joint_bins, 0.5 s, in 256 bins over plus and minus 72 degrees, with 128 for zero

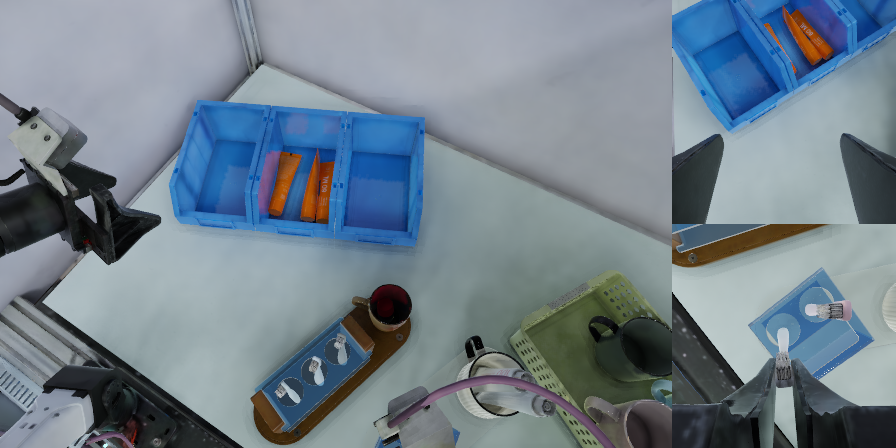R joints 47 58 53 -46 -6 -6, 165 -110 179, 35 52 -78, 82 -57 -1, 10. L joints 26 47 62 -46 30 17, 244 344 304, 89 -13 -43, -15 -99 0, 84. Camera 149 -28 770, 38 24 -89, 52 -86 -2

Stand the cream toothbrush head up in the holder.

129 128 128 128 129 129 0 128 128 128 128 128 128 255
